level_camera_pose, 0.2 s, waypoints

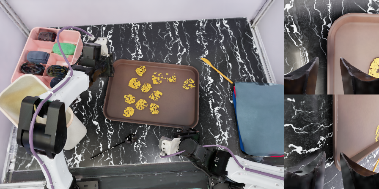R 161 826 170, -36 67 65, 8 -67 74, 26. L -157 805 443, 19 74 64, 98 -16 -11, 36. Camera 856, -1 93 37, 100 1 0
R540707293464567565508433574026 L461701361519574564598484489036

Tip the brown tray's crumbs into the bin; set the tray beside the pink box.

R540709295463567564508433574026 L461708358520576561598485488037
